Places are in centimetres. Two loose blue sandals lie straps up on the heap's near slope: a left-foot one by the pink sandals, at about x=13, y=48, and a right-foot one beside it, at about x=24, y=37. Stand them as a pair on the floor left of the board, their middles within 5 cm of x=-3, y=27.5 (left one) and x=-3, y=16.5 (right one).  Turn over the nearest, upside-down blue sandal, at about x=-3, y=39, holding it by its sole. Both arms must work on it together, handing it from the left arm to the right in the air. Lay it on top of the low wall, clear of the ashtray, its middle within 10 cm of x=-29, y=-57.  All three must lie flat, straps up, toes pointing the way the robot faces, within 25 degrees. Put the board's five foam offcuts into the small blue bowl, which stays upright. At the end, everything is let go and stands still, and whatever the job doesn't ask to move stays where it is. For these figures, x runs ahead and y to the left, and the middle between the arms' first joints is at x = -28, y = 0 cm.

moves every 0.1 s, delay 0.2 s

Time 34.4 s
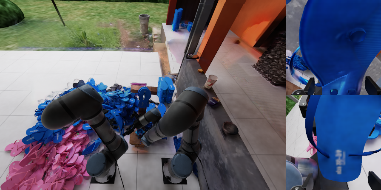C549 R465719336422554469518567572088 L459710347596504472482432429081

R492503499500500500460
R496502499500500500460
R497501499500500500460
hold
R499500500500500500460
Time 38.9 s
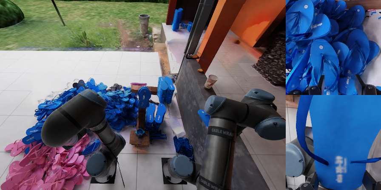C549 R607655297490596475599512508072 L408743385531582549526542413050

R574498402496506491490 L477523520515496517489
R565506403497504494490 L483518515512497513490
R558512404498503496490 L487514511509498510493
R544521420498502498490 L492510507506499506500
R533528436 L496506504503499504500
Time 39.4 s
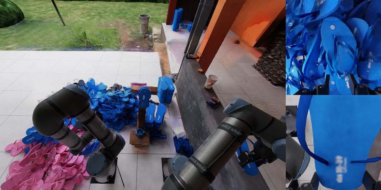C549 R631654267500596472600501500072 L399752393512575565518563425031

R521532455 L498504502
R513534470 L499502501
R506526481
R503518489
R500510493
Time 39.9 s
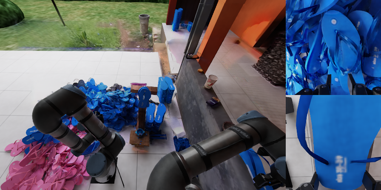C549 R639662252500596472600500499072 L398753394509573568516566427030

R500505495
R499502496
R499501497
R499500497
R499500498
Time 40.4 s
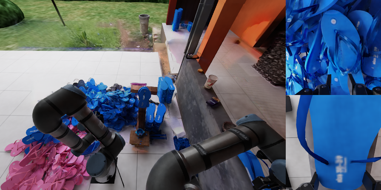C549 R640665250500596472600500499072 L398753394508573567516566426030

hold
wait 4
R499507500502499500490
R498514500504498500490
R498518500504498500490
R499520500504498499490
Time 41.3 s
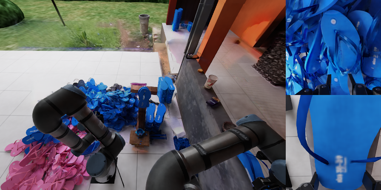C549 R639666249500596471600500499072 L398753394509573567516566426030

R499516500503499499517
R500511500502500499517
R500507500501500500517
R500504500501500500517
R500502500500500500517
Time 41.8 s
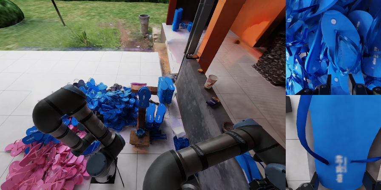C549 R639671249501597474600500501072 L398753394509573567516566426030

hold
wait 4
R501489500 L505506508499501500500
R501479501 L509512517498501500500
R500459503 L515521529496501499500
R500443506 L519528538495502499500
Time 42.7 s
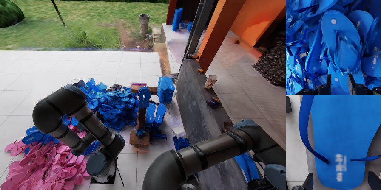C549 R639671249501597474600499501088 L398753394508573567516566426030

R500433509 L518530538495501499500
R500428511 L516530536496501500500
R499437510 L513527529
R499448509 L510525524
R499465506 L507518516499500500470
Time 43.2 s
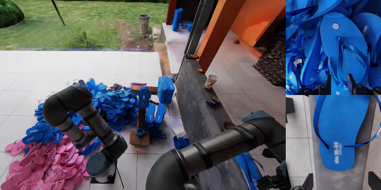C549 R639655251501597474600499501088 L403761404510576564515562423030

R499479504 L504513511500500500470
R500488503 L502508506500500499470
R500494502 L501504503
R500497501 L501503501500500499479
L501501501500500500491
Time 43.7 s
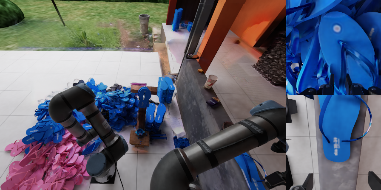C549 R639644253501597474600499501088 L405765409510577563515562423015

L501501500500500500491
L501501500500500500491
hold
hold
L498496495499502505491
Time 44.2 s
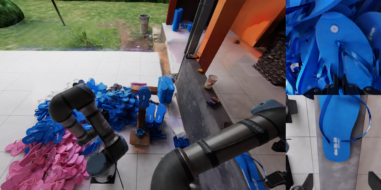C549 R639644253501597474600499501088 L405766409510577564515562423009

L495491489498504510491
L489482482497504517491
L485474477497504523491
L484462473494497522491
L484452470492490519491
L505458464488479510491
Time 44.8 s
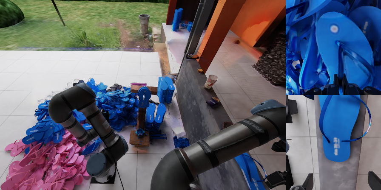C549 R639644253501597474600500501088 L403762406502578562505562422009

L526468457486470501491
L552485450484462494491
L572499444483457489491
L583509440482455487491
L589516437482453486491
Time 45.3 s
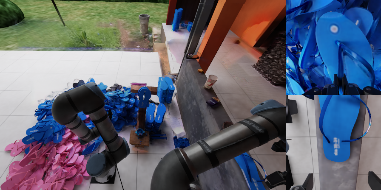C549 R639644253501597474600500501088 L408752393481586547523551417009

L587523433482453486491
L583529430482453486491
L574538425482454486491
L566545421482454486491
L556549421483457487491
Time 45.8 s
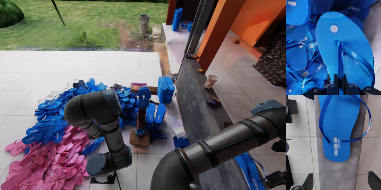C549 R639644253501597474600500501088 L434759373480596519567528432009

L548551422483460487491
L538544435486467490491
L529536447489474492491
L519524464493483495491
L512515478496490497491
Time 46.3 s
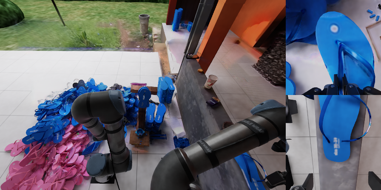C549 R639644253501597474600500501088 L448772353488599498591510460009

L506508488498495498491
L503504494499498499491
L502502496
L501501498
hold
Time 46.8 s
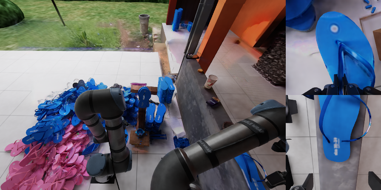C549 R639644253501597474600500501088 L451776347492599492595505470009

hold
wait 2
L500513496
L500527492500501499491
L501538490500501498491
L501545489
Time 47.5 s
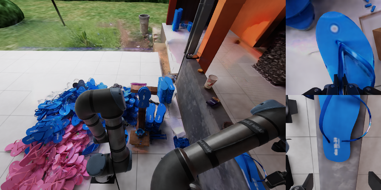C549 R639644253501597474600500501088 L451778346492599492595505470009

L501542491
L501536493
L500525496500501499521
L500516499500501499521
L499509500500501499521
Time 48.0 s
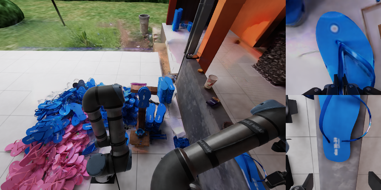C549 R639644253501597474600500501088 L452789343494599491595503469009

L499505501500501500521
L499502502500500500518
L499501502
hold
hold
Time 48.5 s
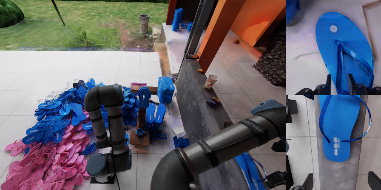C549 R639644253501597474600500501088 L452792342494599491595503469030

hold
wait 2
L500489500
L499478501
L489459507
L480444512
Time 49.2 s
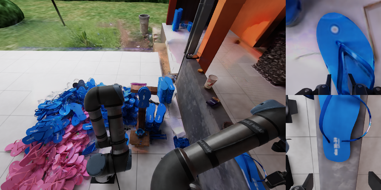C549 R639644253501597474600500501088 L451792343494599491595503469030

L461441523498507502507
L447443532496514504507
L431454541493523506517
L421463549491530508517
L413470553489535509523
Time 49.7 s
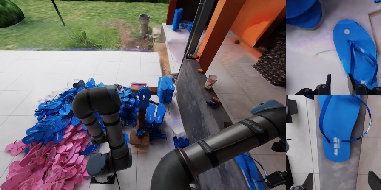C549 R639644253501597474600500501088 L443777348492599490593504465031

L410474555487538510520
L407476557487539510525
L407477557486540511520
L406479557486540511526
L406480557486540511520
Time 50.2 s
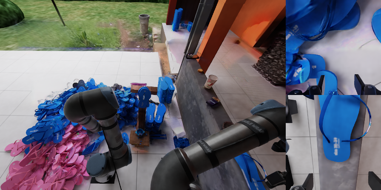C549 R639644253501597474600500501088 L418768365478596485575507434054

L412481554487538510523
L417482551488535509518
L433486542490529507516
L447489534492523506510
L465493522495515504507
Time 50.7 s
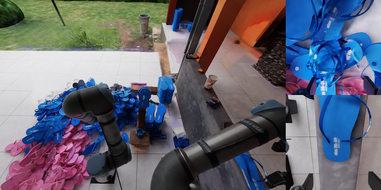C549 R639644253501597474600500501088 L389762384460590485539502408080

L479496513497509503500
L489498507498505502500
L494499504
L497500502
hold
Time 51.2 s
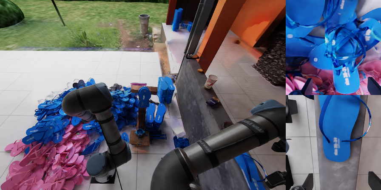C549 R639644253501597474600500501088 L381760389455588486527499404087

hold
hold
hold
hold
L501510501500500499484
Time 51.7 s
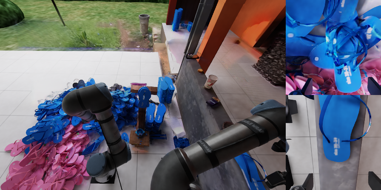C549 R639644253501597474600500501088 L381760390454588486526499403087

L502519502500499499484
L502529503500499499465
L503536504500499499465
L503540504500499499460
L503542504500499498463
